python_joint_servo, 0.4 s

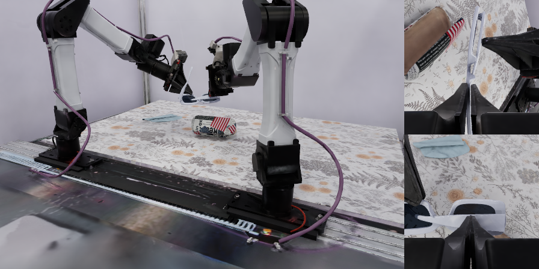R joints 38 98 53 31 -12 -2, 372 28 166, 62 75 -22, 77 -64 -1, 0. L joints -12 91 56 -3 44 -27, 352 99 165, 42 -81 -42, -36 -57 74, 4. Camera -578 -427 383, 84 43 -33, 46 -89 0
right.servo_j([0.656, 1.705, 0.926, 0.549, -0.217, -0.038])
right.gripper.move(0.000)
left.servo_j([-0.215, 1.581, 0.985, -0.047, 0.773, -0.466])
left.gripper.move(0.004)

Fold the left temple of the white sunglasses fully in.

right.servo_j([0.671, 1.651, 0.843, 0.594, -0.204, -0.029])
left.servo_j([-0.212, 1.583, 0.991, -0.055, 0.780, -0.459])
left.gripper.move(0.000)
